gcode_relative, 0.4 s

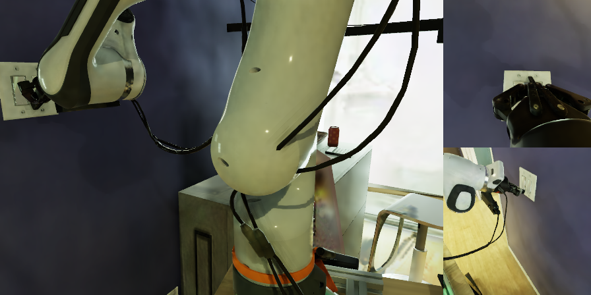R 579 -138 383, 83 -17 -53, 20 98 0, 0. Camera -85 423 460, 34 -91 -23, -94 -35 0

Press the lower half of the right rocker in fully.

G91 G1 X1.3 Y-16.3 Z-1.4
